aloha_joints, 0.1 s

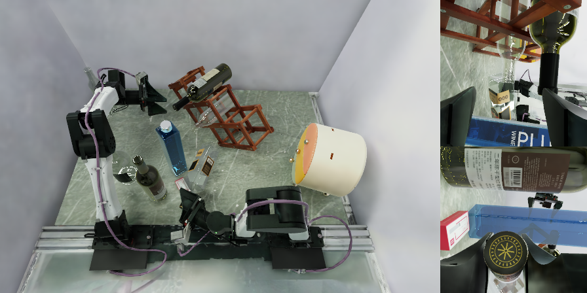R joints 87 114 28 80 27 -85, 129 100 100, 50 86 -10, 7 8 99, 27. L joints 6 137 115 -46 79 -17, 485 196 175, 19 -97 -17, -8 -18 98, 74. Camera -126 -3 854, 52 -4 -85, -1 -100 4
[0.104, 2.392, 2.014, -0.803, 1.379, -0.290, 0.85, 1.525, 1.996, 0.484, 1.394, 0.467, -1.490, 0.32]

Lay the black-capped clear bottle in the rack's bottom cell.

[0.104, 2.392, 2.014, -0.803, 1.379, -0.290, 0.85, 1.505, 2.031, 0.465, 1.395, 0.458, -1.575, 0.00]
